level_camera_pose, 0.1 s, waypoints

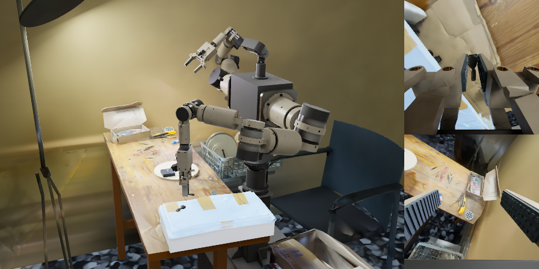R -71 444 2307, -71 64 -30, -61 -34 71, 76. L -63 743 1400, 1 100 0, 19 0 98, 13. Camera 835, 0 34 94, 100 0 0
R482611827429564470439466571076 L484686600501600500519500598013

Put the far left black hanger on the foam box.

L484681598501600500519500598000
